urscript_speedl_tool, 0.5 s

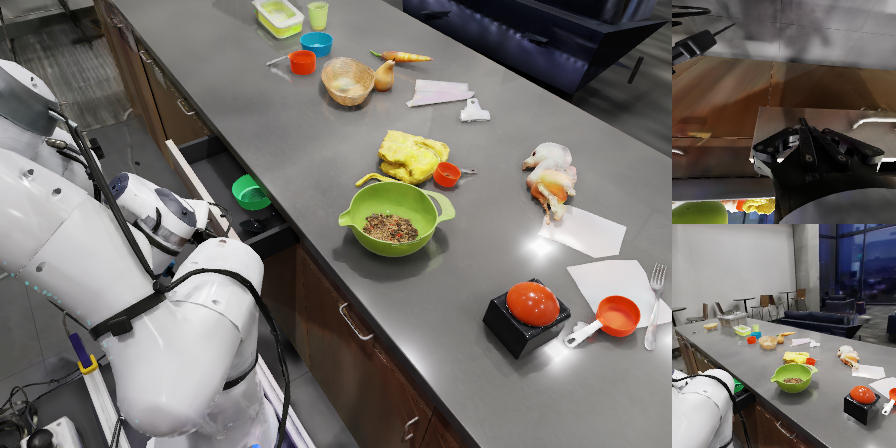R -284 882 767, 38 86 33, -60 -5 80, 0. Camera 787, 0 72 69, 100 0 0

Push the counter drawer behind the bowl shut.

speedl(in_tool([-0.105, 0.000, 0.102, 0.11, -0.40, 0.02]), a=5)
rq_move(255)
